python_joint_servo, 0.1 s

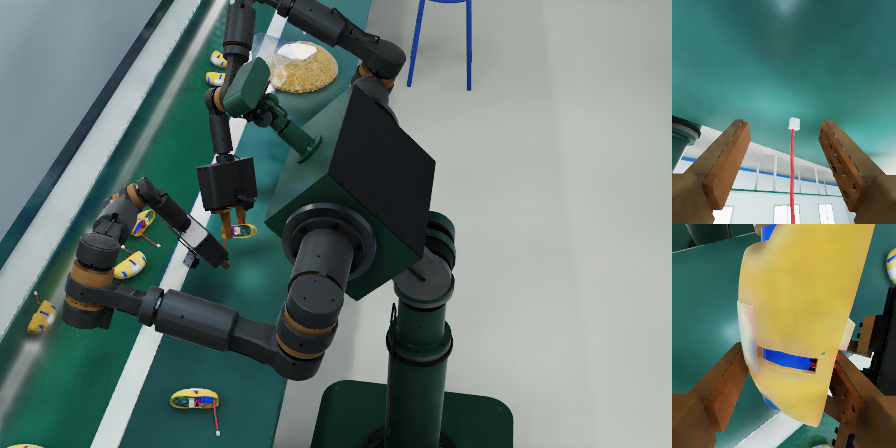R joints 70 82 143 113 129 -26 93, 409 -57 136, -21 45 -87, 42 84 34, 36. L joints -61 91 23 -84 42 -55 68, 442 -25 78, -34 -36 -87, 74 -67 -1, 37. Base. Camera -48 1417 1331, 13 -78 -61, -99 -16 0
right.servo_j([1.216, 1.423, 2.490, 1.974, 2.245, -0.453, 1.631])
right.gripper.move(0.036)
left.servo_j([-1.060, 1.585, 0.404, -1.460, 0.735, -0.967, 1.187])
left.gripper.move(0.037)
base.move(0.000, 0.000, 0.000)

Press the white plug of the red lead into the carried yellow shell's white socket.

right.gripper.move(0.029)
left.gripper.move(0.034)
